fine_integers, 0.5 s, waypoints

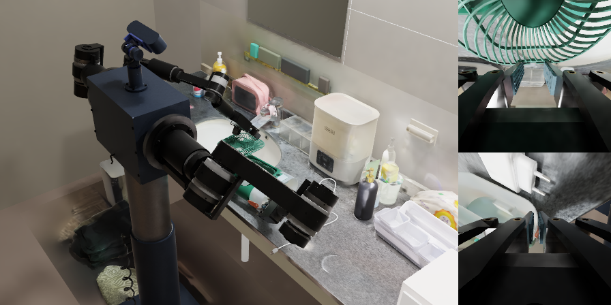R 383 -138 38, 22 75 -62, -87 -13 -47, 7. L 579 163 140, 66 9 -75, -13 99 1, 34. Camera -590 -1270 1310, 49 67 -56, 81 -59 0
38266,-13754,3806,-18577,12872,3438,717,57905,16279,13950,-1576,24108,683,3438

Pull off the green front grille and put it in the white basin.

38026,-13702,3733,-18636,12826,3458,0,62249,28398,14799,-1846,24189,668,4982
